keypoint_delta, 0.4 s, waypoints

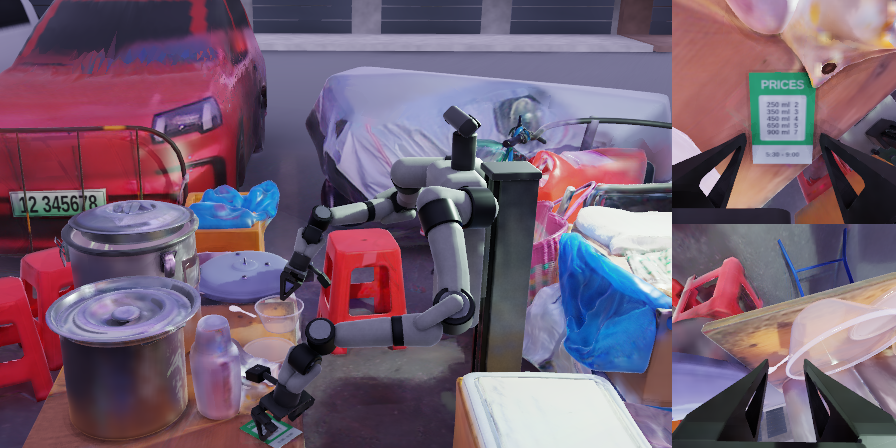R -151 932 1949, -42 89 -19, -5 -23 -97, 42. L -130 977 1372, -24 95 21, 64 -1 77, 90. Base. Camera 999, 0 34 94, 100 0 0

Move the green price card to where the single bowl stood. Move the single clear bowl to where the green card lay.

R495509498501501504500499496 L500500500499500499498500499 B500500500
